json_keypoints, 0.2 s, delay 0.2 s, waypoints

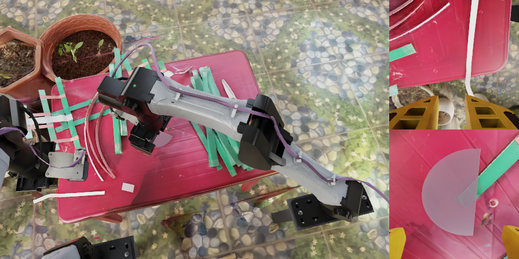R 283 100 42, 1 1 -100, 79 -62 0, 81. L 203 340 111, -2 0 -100, -99 15 2, 18. Camera 3 54 743, 36 -8 -93, -22 -98 0
{"right": {"points": [282.5, 99.5, 162.3, 243.9, 131.3, 42.2, 323.1, 69.1, 42.5]}, "left": {"points": [205.4, 339.7, 230.7, 184.1, 342.9, 111.1, 221.8, 337.0, 110.3]}}

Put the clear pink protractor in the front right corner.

{"right": {"points": [282.5, 100.8, 158.2, 243.6, 131.1, 38.0, 321.7, 69.1, 38.4]}, "left": {"points": [204.8, 338.8, 231.0, 182.7, 342.8, 111.4, 222.8, 337.1, 110.7]}}
